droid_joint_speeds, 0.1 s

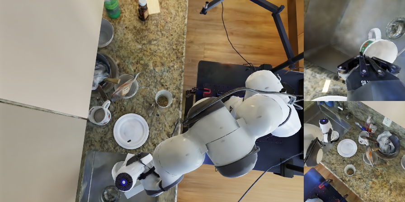R joints 29 46 5 -107 -7 153 94, 519 352 106, 1 2 -100, 84 54 2, 4. Camera 431 149 1181, 1 -16 -99, -99 -10 0

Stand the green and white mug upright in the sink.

[0.03, 0.11, -0.03, 0.05, -0.01, 0.07, 0.04, 1.00]
